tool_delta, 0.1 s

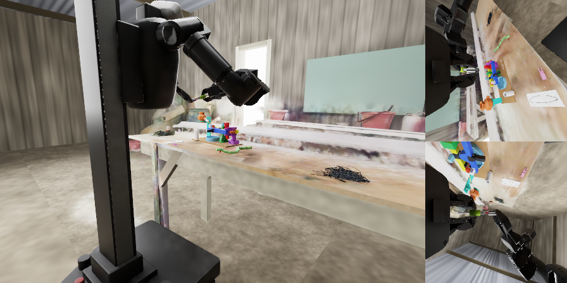R -53 -33 1303, -65 23 73, -33 -95 1, 19. L -129 -7 1292, 75 65 10, -21 9 97, 18. Camera 258, 0 18 98, 100 0 0

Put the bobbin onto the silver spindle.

R500500500500500500486 L496500503500500500486
